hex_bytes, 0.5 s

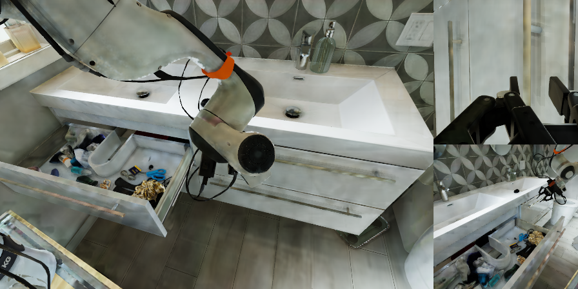R 22 527 483, -11 73 68, 23 -64 73, 36. Camera 450, -4 71 70, 100 6 0

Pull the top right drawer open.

809810A47800800800962
